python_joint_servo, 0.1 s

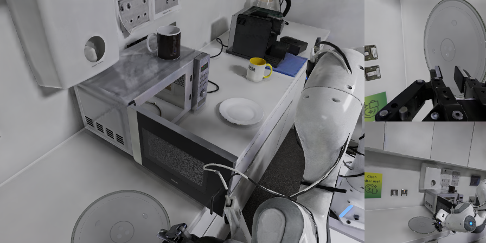R joints 22 32 55 -108 -95 101 32, 416 565 122, 88 -6 -46, -46 3 -89, 25. Camera 230 820 745, 39 -66 -65, -85 -52 2
arm.servo_j([0.392, 0.554, 0.966, -1.884, -1.665, 1.758, 0.565])
arm.gripper.move(0.025)

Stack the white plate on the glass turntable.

arm.servo_j([0.273, 0.418, 1.036, -1.942, -1.548, 1.859, 0.492])
arm.gripper.move(0.026)
